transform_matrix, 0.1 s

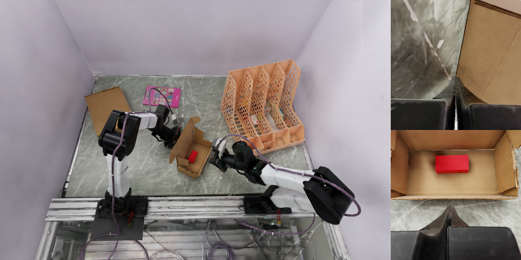R 189 -68 54, 40 78 -48, 89 -46 0, 0. L 258 61 20, -20 -75 -63, -15 -61 78, 0. Camera -183 45 949, 51 -5 -86, -2 -100 4
right matrix: 0.222 0.890 0.398 0.189 0.424 -0.456 0.782 -0.068 0.878 -0.005 -0.479 0.054; gripper: 0.000
left matrix: 0.968 -0.153 -0.199 0.258 -0.251 -0.612 -0.750 0.061 -0.007 0.776 -0.631 0.020; gripper: 0.000

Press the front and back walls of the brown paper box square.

left matrix: 0.968 -0.147 -0.203 0.258 -0.250 -0.611 -0.751 0.061 -0.013 0.778 -0.628 0.022
